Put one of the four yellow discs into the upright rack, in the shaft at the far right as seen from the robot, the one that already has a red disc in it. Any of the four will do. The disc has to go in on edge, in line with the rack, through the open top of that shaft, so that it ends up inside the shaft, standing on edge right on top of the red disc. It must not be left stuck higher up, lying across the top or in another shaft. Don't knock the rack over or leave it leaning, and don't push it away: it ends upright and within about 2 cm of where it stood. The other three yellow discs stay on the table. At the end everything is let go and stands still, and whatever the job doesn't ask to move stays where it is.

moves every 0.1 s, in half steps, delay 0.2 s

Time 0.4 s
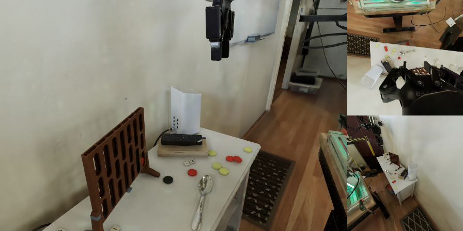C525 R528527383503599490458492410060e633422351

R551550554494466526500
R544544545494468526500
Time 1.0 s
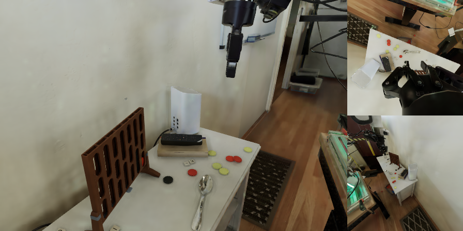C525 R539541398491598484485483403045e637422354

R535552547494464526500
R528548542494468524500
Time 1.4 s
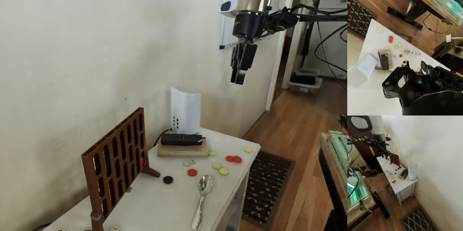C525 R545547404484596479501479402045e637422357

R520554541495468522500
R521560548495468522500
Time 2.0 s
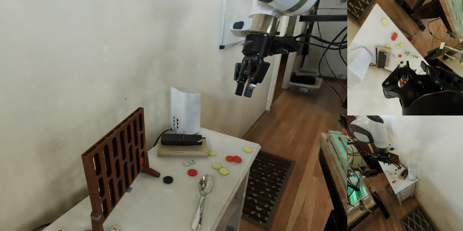C525 R554561414474591468530476408045e627423365

R515554552495468517500
R518562555494466519500
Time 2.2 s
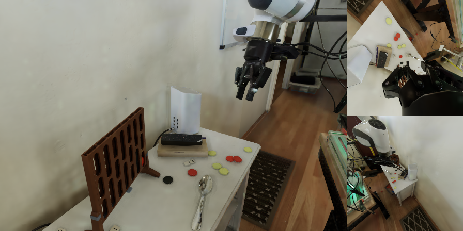C525 R556565417472590466539478411045e621424368

R521568559494462519500
R519562553494466519500
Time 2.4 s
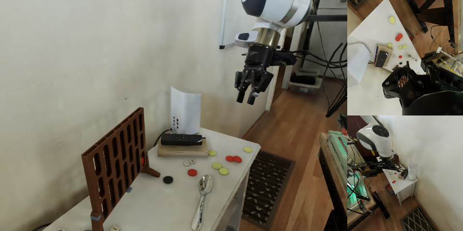C525 R558569420471588462546478414045e614425371

R521568559494466519500
R519572558493464521500
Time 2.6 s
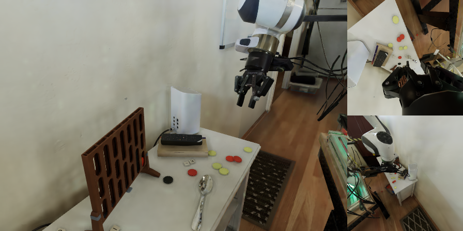C525 R560572422471587459553479418045e608427374

R513566551493468521500
R513574551493466521500
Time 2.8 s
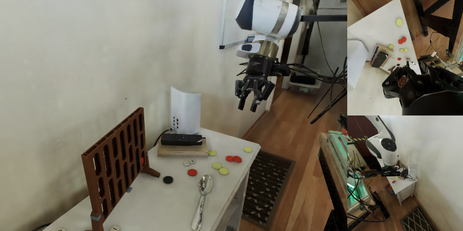C525 R563578426471584455562481424045e599432379

R514580549493464523500
R509574545493468523500
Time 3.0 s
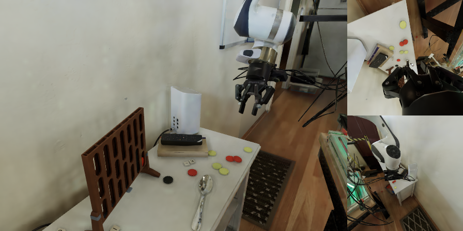C525 R565583429471583452569483429045e594437385

R509580545490468524500
R507584544492468525500e485592602
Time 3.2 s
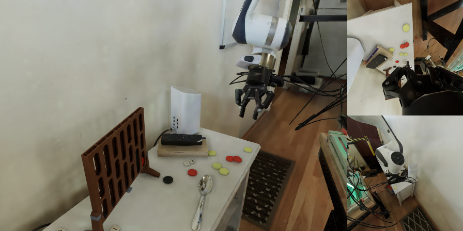C525 R567589432472581448575485436045e590442390

R506582542492468525500e505588602
R504582536492468525500
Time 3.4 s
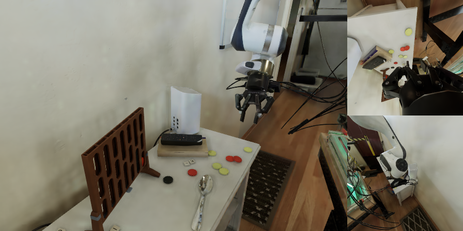C525 R569594434473579445581488442045e587448396

R508576532491470522500
R507566531491474520500
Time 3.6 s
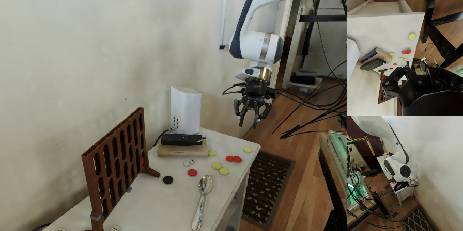C525 R570601436473576441585491449045e589453404

R507556531497478518500
R504544528498482514500
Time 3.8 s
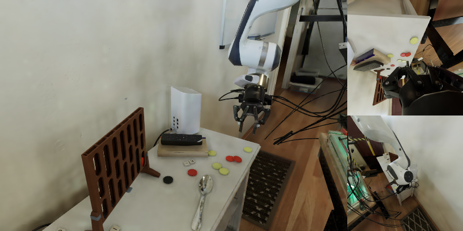C525 R570606437474573437589493455045e594458411

R498538521500486511500
R496534516501488507500
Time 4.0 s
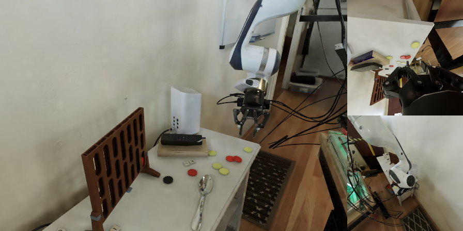C525 R571610438473571435591496458045e599461416

R495532513502490505500e539528531
R495528511503492503500e544526529
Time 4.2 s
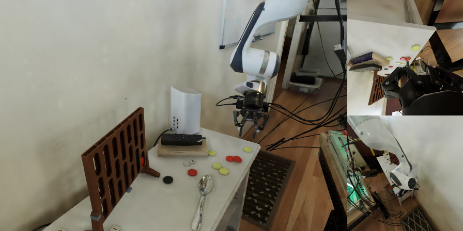C525 R571612439473571434592497460045e601464419

R498526510501494503500
R502522512
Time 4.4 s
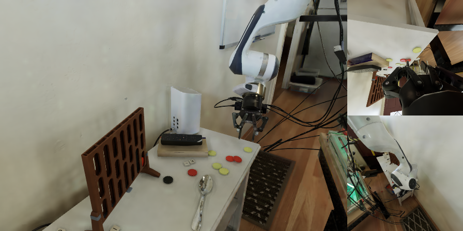C525 R571614439475571434593499463045e604465420

R503522514
R500518511e543522522
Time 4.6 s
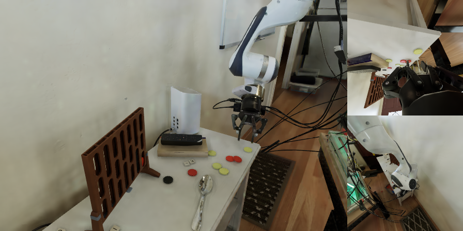C525 R571616439474570434593500464045e606467422

R498514510e542516520
R498508510
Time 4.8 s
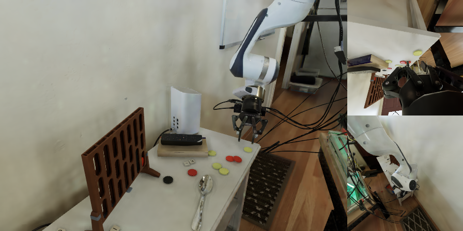C525 R571617439475571434593499464045e607468423

R500504511
R500502511
